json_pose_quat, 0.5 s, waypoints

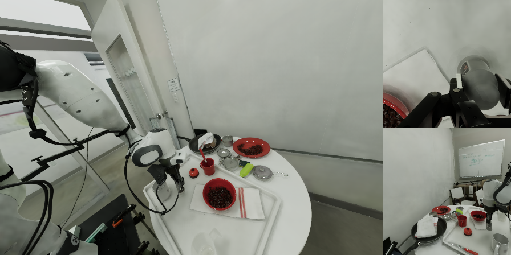R 442 -34 103, -3 -1 -100, 2 100 -1, 37. Camera 304 -470 592, 55 74 -38, 71 -66 -25
{"arm": {"position": [0.442, -0.034, 0.103], "rotation": [0.014, -0.011, -1.000, 0.006], "gripper": 0.037}}

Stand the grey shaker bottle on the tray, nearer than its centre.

{"arm": {"position": [0.389, -0.106, 0.099], "rotation": [-0.005, -0.004, -1.000, 0.000], "gripper": 0.000}}
